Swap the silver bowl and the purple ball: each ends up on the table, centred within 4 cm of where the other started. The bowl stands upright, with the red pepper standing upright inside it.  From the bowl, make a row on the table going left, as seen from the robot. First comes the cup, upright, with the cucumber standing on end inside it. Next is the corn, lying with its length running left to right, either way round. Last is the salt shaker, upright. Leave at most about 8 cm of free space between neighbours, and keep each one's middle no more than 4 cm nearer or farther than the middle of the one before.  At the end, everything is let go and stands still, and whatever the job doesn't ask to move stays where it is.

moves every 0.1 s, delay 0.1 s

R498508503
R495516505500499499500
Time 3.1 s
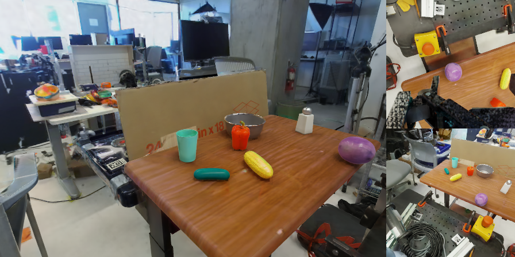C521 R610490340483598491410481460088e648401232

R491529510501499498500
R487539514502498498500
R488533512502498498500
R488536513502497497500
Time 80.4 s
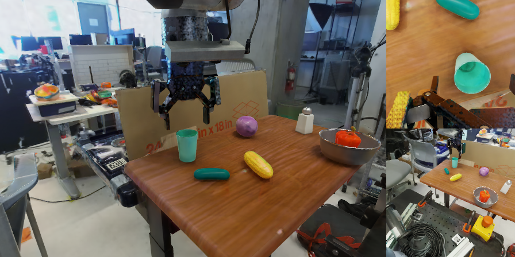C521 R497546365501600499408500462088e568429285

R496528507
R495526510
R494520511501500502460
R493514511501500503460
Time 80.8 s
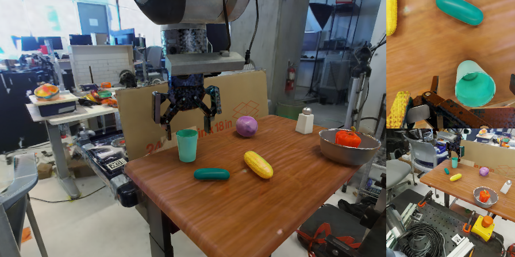C521 R498552364503600498408502461086e567431286

R492509511501500503460
R491507511501500503460
R491507511501500503460
R491506511501500503460
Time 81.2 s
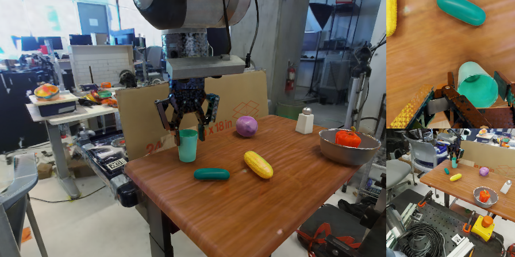C521 R498552364503600498408502462052e567431286

R492507510501500503460
R493506508501500502460
R497498504501500501460
R500491500
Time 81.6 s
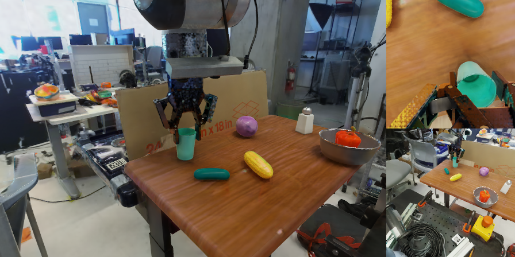C521 R497552366500600499408500462049e567432287

R501478499
R501465498
R503467497
R507472496
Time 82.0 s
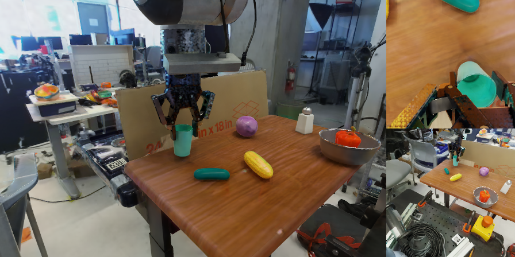C521 R494548367497600500408498462049e567431287

R510481494499500497490
R512488494499500496490
R512491494499500496490
R512491494499500496490
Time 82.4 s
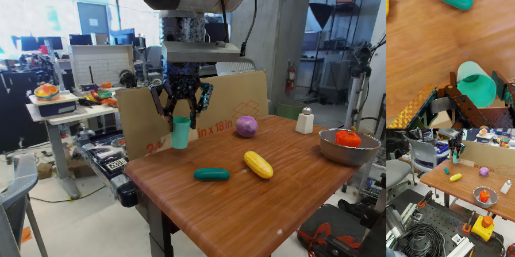C521 R494546367497600500408497461049e568429287

R510491495500500497490
R507492495
R504495495
R503499495
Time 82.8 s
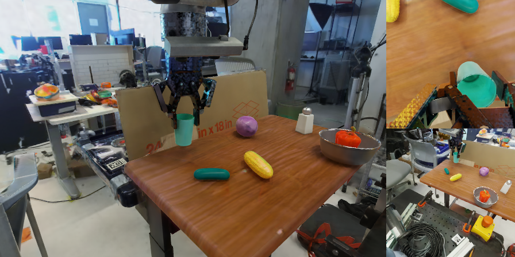C521 R496543367500600500408500460049e569428286

R502501497
R501502499
hold
R499501502
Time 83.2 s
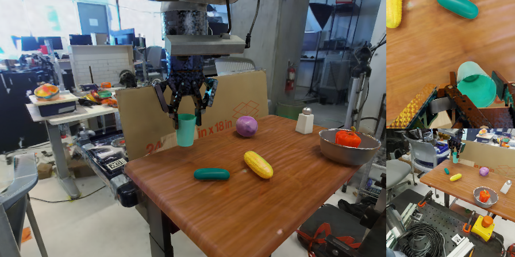C521 R497543366500600499408500461049e569427285

R498500502
R498500502
R498500502
R498500502
R498500502
R498500502
R499501501
hold
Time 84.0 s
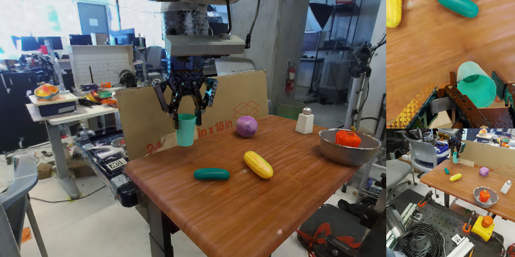C521 R497543366500600500408500461049e569427285

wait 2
R502493499
R505485499
R515481496
R525480492
R538485486
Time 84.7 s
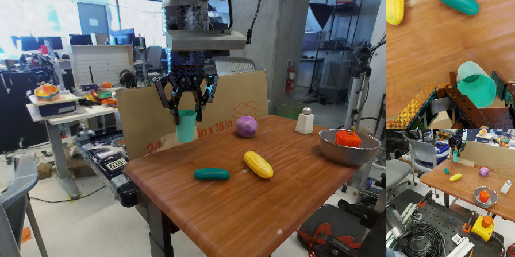C521 R498541367500600501408500461049e571425285

R546490482
R549495480
R550498479
R551499479
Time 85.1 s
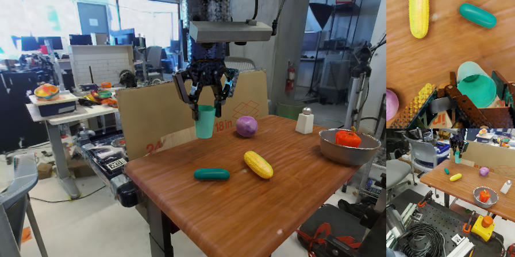C521 R510538364501600501407501463049e577418282

R552500479499497501490
R539498483499497501490
R538498483499497501490
R539497483499497502490
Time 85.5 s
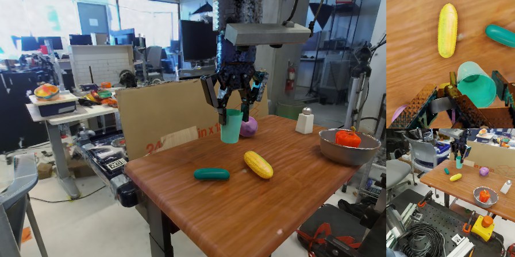C521 R523540360501600500407501464049e584412280

R544498483499497502490
R535497487500497502490
R537497486
R538497486
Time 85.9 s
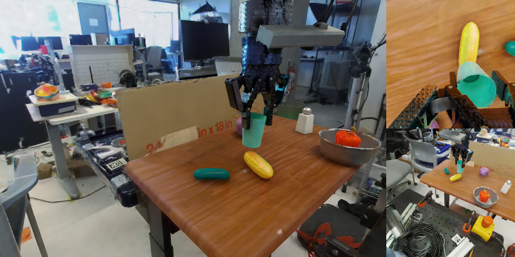C521 R536541357501600500407501463049e591407278

R542497485
R546498484
R547498484
R539497486499498502490
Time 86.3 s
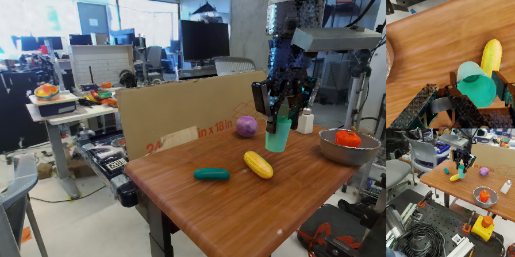C521 R547542354502600500407502463049e597403277

R536500486499498502490
R533503488500498503490
R525503492500498503490
R521506495500498502490
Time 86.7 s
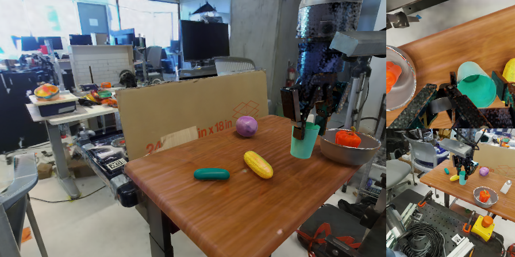C521 R560544349502600500407501464049e604400276

R517508498500498502490
R515509500
R511510503
R507510505
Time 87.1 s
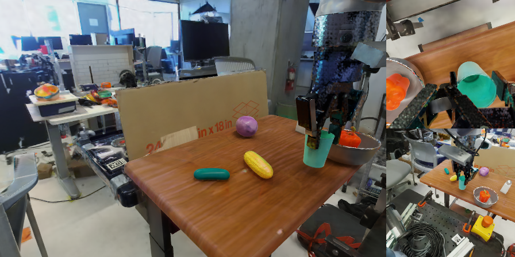C521 R564548346502600499407501463049e606400276

R504509507
R502510508
R500509509
R500509509
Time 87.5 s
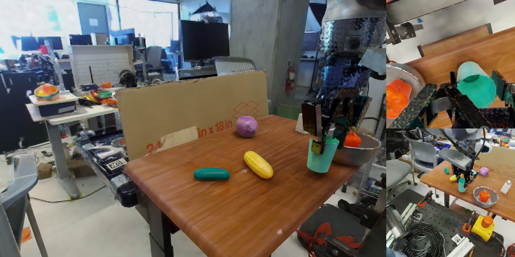C521 R565550346501600499407500463049e605400277

R499509509
R499508509
R499506509
R499505510
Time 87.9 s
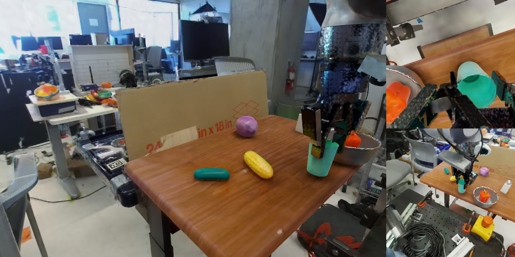C521 R565551346501600499407500462049e603401277

R499503510
R499503510
R499503510
R499503510
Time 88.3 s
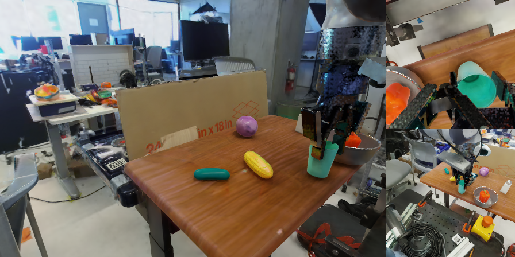C521 R565552346500600499407500462049e602401278

R499503509
R498502508500499500524
R498501506500499500524
R499501503500500499524
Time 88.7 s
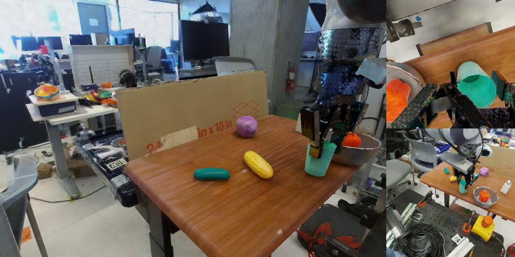C521 R565552348499600500408499462057e601402278

R500501500500500499516
R500500499500500500507
R499498498
R499498498
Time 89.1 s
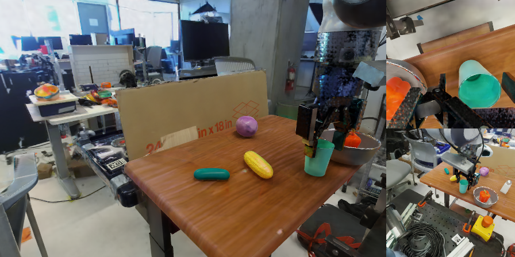C521 R565553349500600500408500461073e600403279

R499498498
R499498498
R499498498
R499498498
R499498498
R499498498
R499498498
R499498498
R500498498
R500499498
R501500498
R502500498
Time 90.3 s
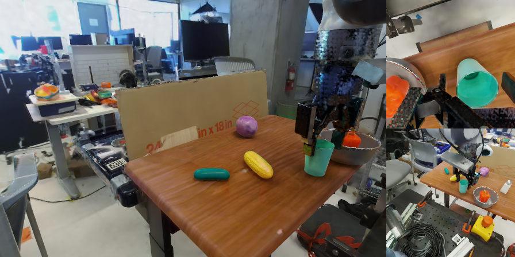C521 R565553349500600500408500461073e601402279

R502501498
R502500498
hold
hold
hold
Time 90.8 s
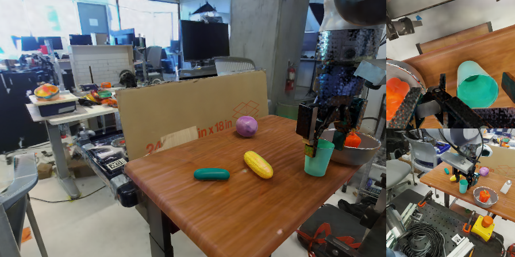C521 R565553348500600500408500461073e601402278

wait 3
R500492501501499500500
R500483501501497500500
R496475501502493501500
R492469498503489502500
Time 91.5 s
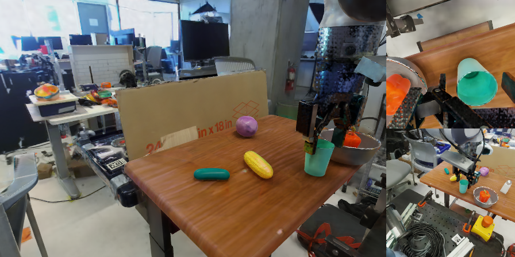C521 R565551349500600501408501460073e603401278

R484472496504485503500
R477476494504483504500
R471487494505480504516
R468495496506477505516
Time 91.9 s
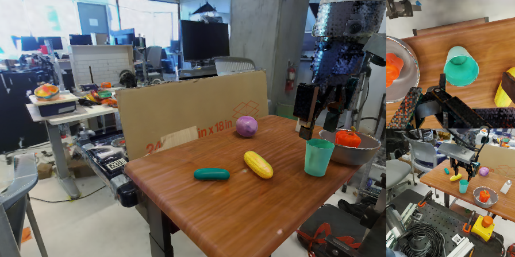C521 R558542348495600506416499446075e610399275

R467504499507475505513
R467510499507474506500
R468514502507474506500
R470518504508474505500
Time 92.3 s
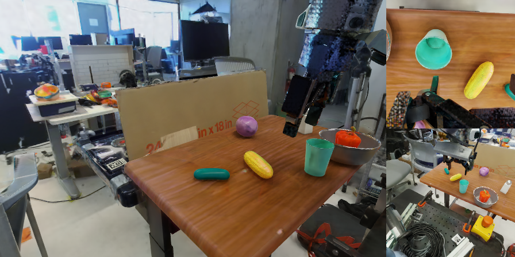C521 R547541345485598510431497428089e608399274

R471520507508474505500
R471521509508474505500
R468521510507474506500
R466521511506474506500
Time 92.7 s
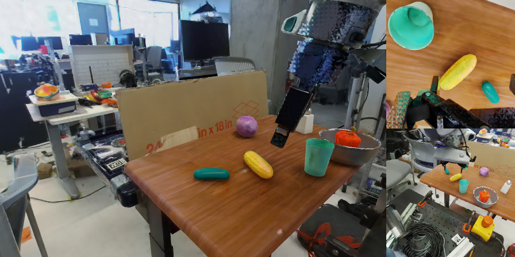C521 R540544344476596512449498414089e603400275

R463522511505474507500
R461522510505475507500
R470520510503482505500
R471520509502484505500
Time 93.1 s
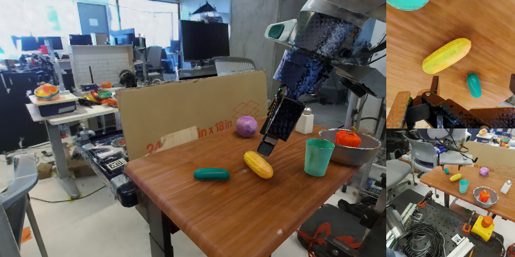C521 R530547344466594509473499404089e598404280

R472520506501486505500
R472519504501486505500
R474518503500488505500
R476517503499490504500
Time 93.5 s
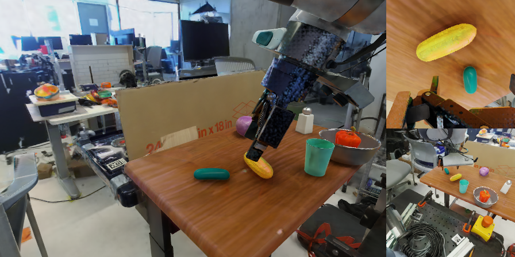C521 R524550345462592507485501401089e595406284

R479515503498492504500
R480514503498493504500
R481514502498494504500
R482514502499494503500
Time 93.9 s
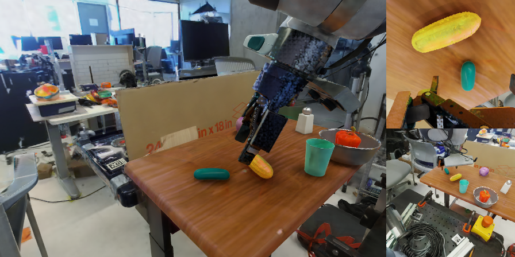C521 R521551345459591505490501400089e594408286

R482514501499494503500
R484513501498495503500
R487512501498496503500
R490511502498498503500
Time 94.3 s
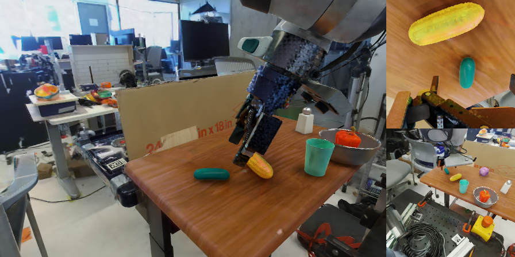C521 R518552345458591504494501400089e593409287

R492511502498498502500
R492511502498498502500
R491510501498498502500
R493510502
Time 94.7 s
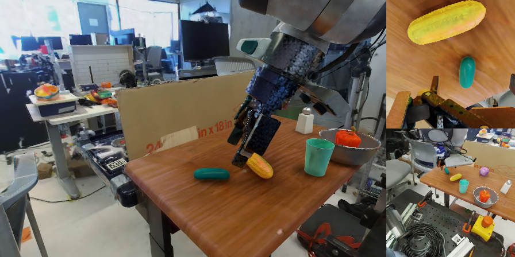C521 R518552345458591503495501400089e592409288

R495507502
R497504501
hold
R499498499
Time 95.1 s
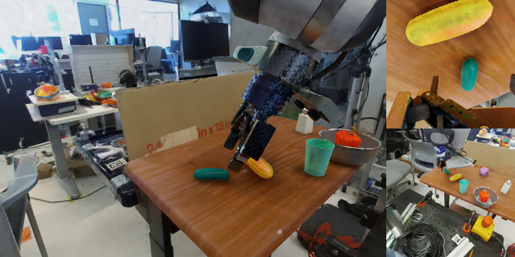C521 R516555346457590501496499400089e591411290

R500497498
R501498499
R502498499
R502498499
R502498499
R502498499
R502498499
R502498499
R502498499
R502498499
R502498499
R502499499
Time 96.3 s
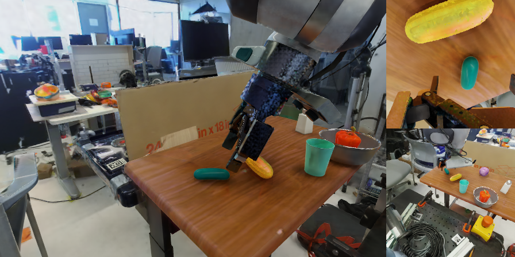C521 R515555346456590501496499400089e591411290

R503499498
R502500499
R502500499
hold
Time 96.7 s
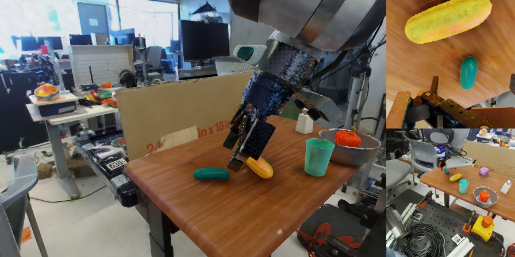C521 R516554345456590501496499400089e591411290

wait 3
R497507501
R495513501
R492519501
R489524502
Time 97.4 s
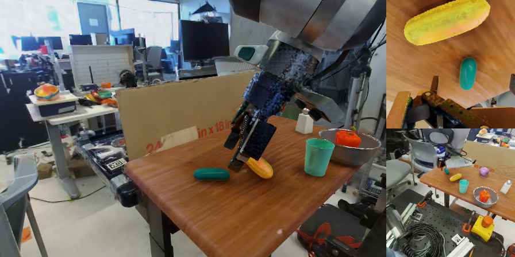C521 R517555345456590501495499400089e591412290

R487525503
R485524506
R487519507502500500460
R489515508502500500460
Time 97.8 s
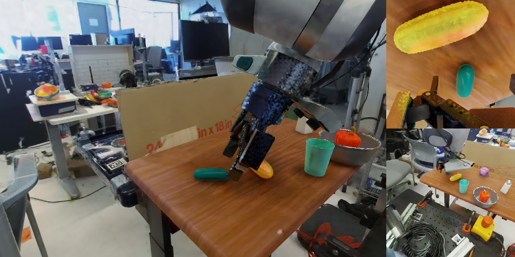C521 R516559344456590500496498400087e589413291

R490511508502500500460
R491509508502500500460
R492508507502500500460
R492508507502500500460
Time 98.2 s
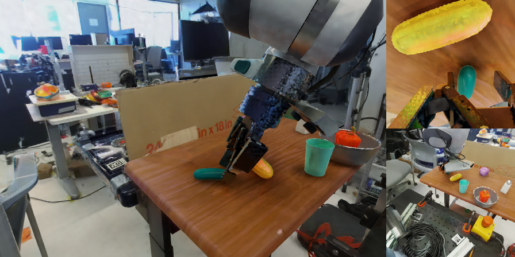C521 R515560344456590500496498400050e588414292

R493508506501500500460
R496507505500500500466
R498504504500500500476
R501503502500500500481
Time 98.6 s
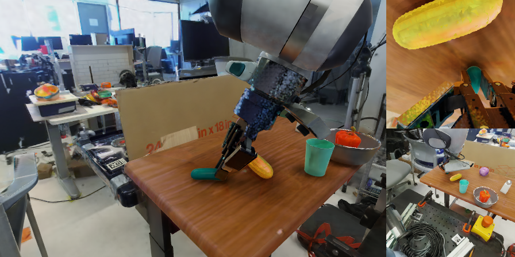C521 R512561346456590502496500400019e587416294

R502497500500500499481
R503490499500500499481
R503477499
R503464499
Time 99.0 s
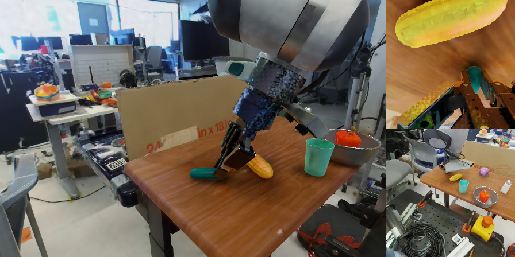C521 R512561346456590502496500400019e587416294

R503465498
R504470493
R507479488497500500490
R509486486496500499490
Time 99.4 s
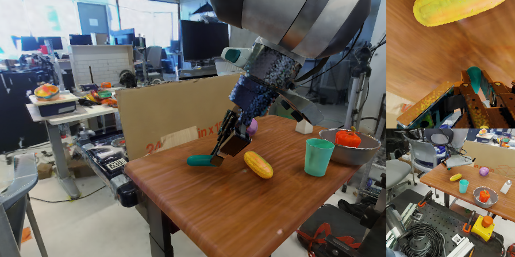C521 R511555348456590504496502400019e589413291

R508489489497501499490
R505490493
R502492497
R500496499
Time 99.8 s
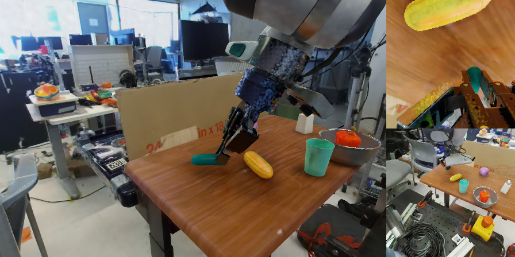C521 R513552345457590501496500400019e591411289

R499499502
R498502502
R498502502
R498502502
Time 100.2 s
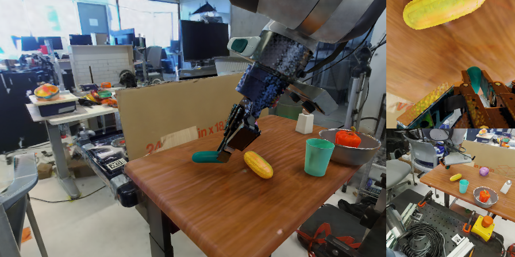C521 R513551345457590501495499400019e591410288

R498502502
R498502502
R498502502
R498502502
R498502502
R498502502
R498502502
R498502502
R498502502
R498501502
R499501502
hold
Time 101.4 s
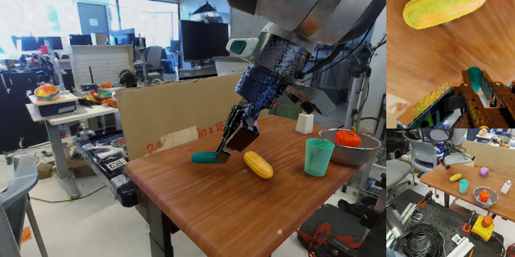C521 R513552346457590501495499400019e591411288

hold
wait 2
R509496501500501496490
R516492502500502491490
R525488501499503484490
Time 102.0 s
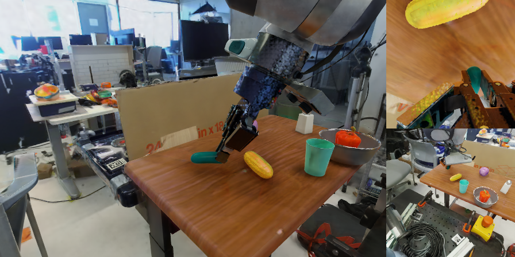C521 R514552348460592502495500400019e590410287

R531484495497504480490
R534480490496505478490
R535477488496506477490
R535477489496507477490
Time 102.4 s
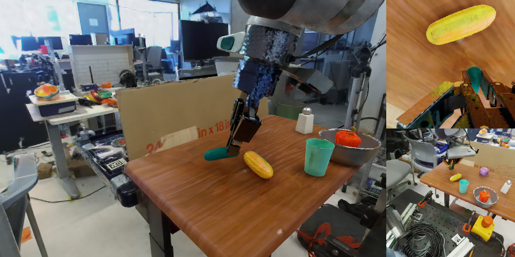C521 R521550350479598502493500400019e590409284

R533478491496507477490
R529479494496507477490
R526481496496507476490
R524482497495507476490
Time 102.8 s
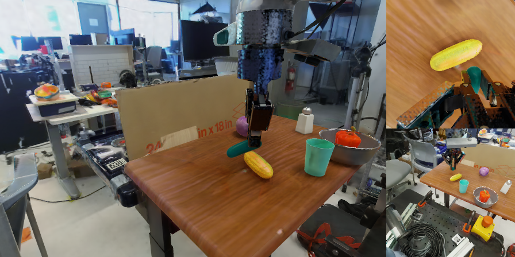C521 R531545348504600499487500401019e591407279

R522484499495506476490
R521486501495506475490
R521489502496505475490
R520490503496505474490
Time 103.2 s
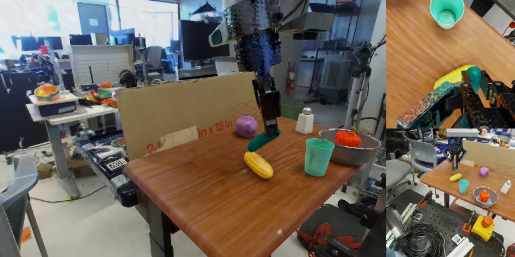C521 R540539348530595492481498402019e587409279

R519490502495505474490
R519489503495505474490
R518488503494505474490
R519488504494505474490
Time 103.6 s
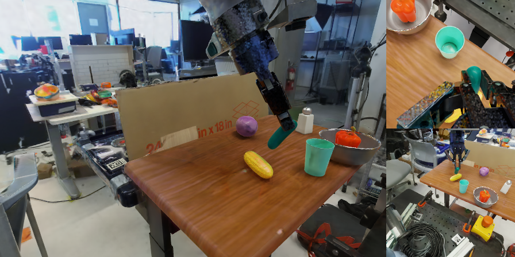C521 R547536348550586486476498403019e580415281

R519487504494505475490
R521487504493505475490
R521487504493505476490
R514491503494504483490
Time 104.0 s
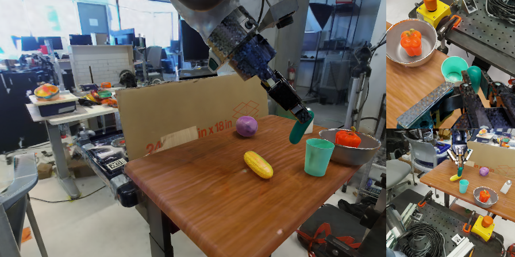C521 R555531349571567478470499404019e572424284

R512493503495503485490
R512492502495503487490
R512491501494503488490
R510492501494502490490
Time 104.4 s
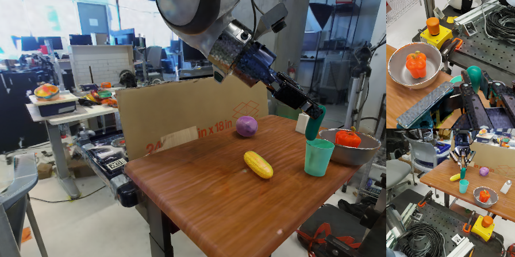C521 R560530350579555473467501406019e567431287

R506494501495501493490
R504497500495501495490
R504500499495501496490
R504501499495500496490
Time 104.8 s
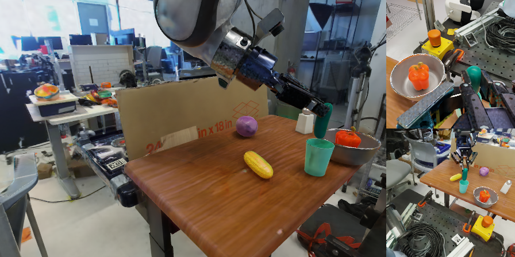C521 R563530350582549470465502406019e566435289

R505503499495500495490
R504502499495500496490
R502501499495500497490
R500499499496500499490
